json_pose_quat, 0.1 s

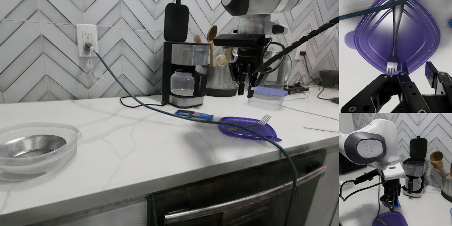R 479 -254 112, 0 -8 -100, 100 6 0, 31. Camera 44 316 254, 79 -52 -31, -54 -84 5
{"arm": {"position": [0.479, -0.254, 0.112], "rotation": [0.028, 0.684, 0.728, -0.028], "gripper": 0.031}}

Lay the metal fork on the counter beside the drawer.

{"arm": {"position": [0.456, -0.245, 0.099], "rotation": [0.009, 0.710, 0.704, -0.010]}}
